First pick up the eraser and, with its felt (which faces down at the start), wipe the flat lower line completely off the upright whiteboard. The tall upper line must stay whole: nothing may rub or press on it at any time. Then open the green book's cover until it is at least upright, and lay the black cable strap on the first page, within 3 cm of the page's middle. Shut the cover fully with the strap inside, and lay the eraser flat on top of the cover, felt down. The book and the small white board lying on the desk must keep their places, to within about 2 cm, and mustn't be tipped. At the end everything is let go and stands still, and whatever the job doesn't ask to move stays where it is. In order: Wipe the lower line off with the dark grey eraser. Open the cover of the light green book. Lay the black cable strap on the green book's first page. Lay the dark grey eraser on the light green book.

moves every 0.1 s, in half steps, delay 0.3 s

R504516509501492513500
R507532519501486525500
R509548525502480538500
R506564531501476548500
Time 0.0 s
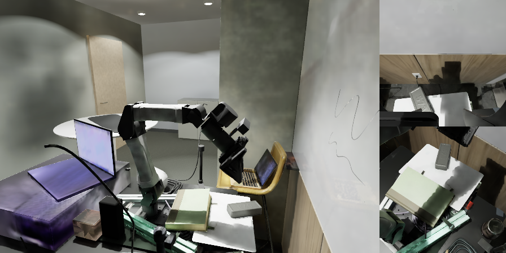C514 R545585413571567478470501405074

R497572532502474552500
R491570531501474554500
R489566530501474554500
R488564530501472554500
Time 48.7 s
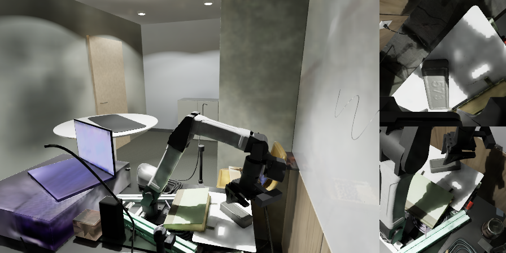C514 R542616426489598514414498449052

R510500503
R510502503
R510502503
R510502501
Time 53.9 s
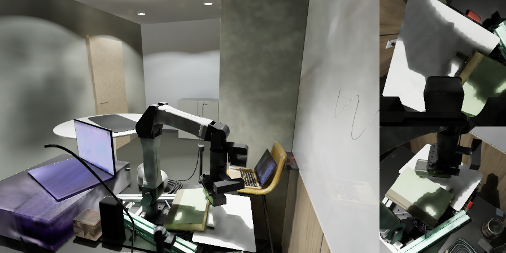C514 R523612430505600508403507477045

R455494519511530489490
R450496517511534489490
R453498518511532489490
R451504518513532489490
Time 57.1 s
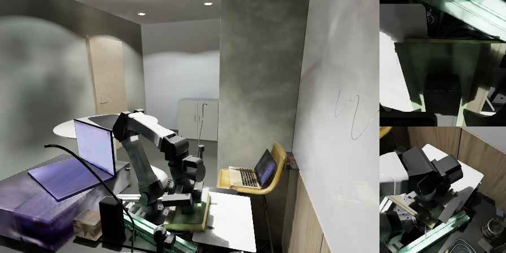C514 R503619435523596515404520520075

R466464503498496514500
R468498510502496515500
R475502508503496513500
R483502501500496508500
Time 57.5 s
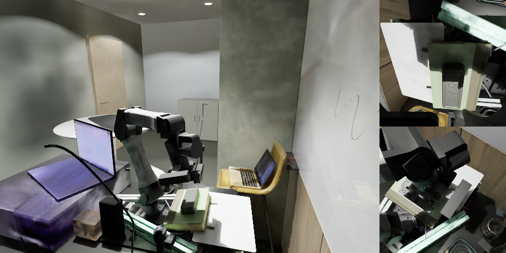C514 R503602430528596507406526520074

R486502498498496508500
R490500497498498506500
R495500496
R499498496
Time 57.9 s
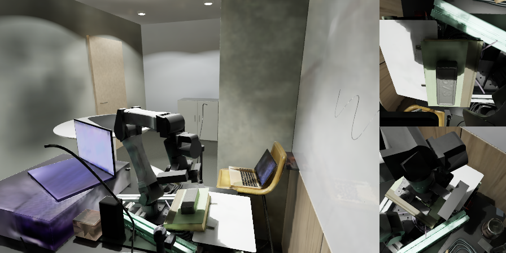C514 R501602432524597509404521520074

R503496497
R503496497
R502498499
hold
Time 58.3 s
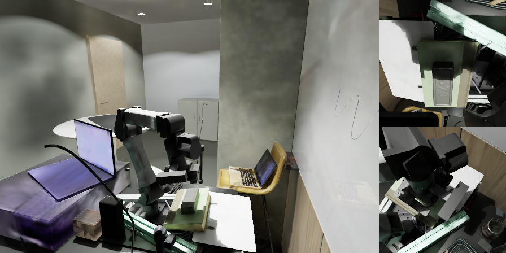C514 R499602432521597509404519519074

hold
hold
hold
hold
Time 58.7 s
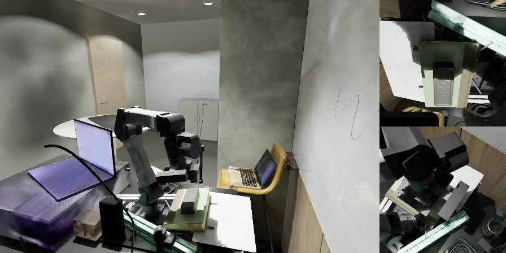C514 R500602431521597509404519519074

hold
hold
hold
hold
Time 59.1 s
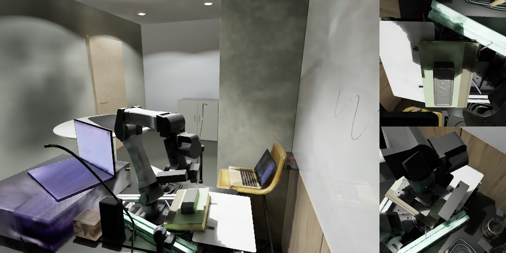C514 R500602431521597509404519519074

hold
hold
hold
hold
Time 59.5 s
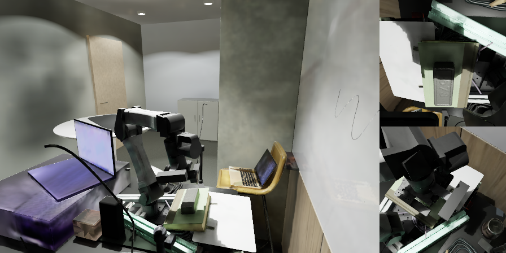C514 R500602431521597509404519519074

done
